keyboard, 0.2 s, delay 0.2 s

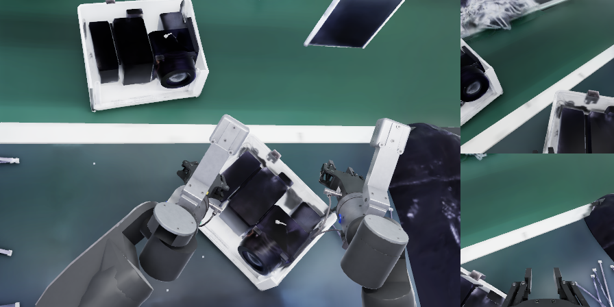R 371 706 295, 21 69 69, 96 0 -29, 29. L 145 763 300, 33 68 66, 89 1 -46, 13. Camera 877, 21 90 39, 97 -23 0

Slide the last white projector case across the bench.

L> a1 s5 q4 x13
